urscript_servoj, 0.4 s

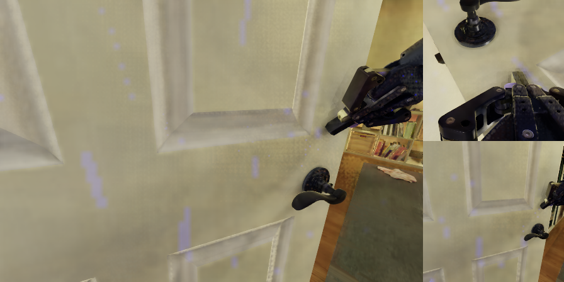R joints 12 -13 3 -163 21 196 34, 512 85 245, 69 9 -72, 44 73 52, 0. Camera 470 448 314, 64 -70 -31, -74 -67 0
servoj([0.2177, -0.2237, 0.0533, -2.8470, 0.3672, 3.4127, 0.5988])
rq_move(255)

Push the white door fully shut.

servoj([0.3157, -0.0115, -0.1891, -2.6883, 0.1095, 3.5175, 0.9230])
rq_move(254)
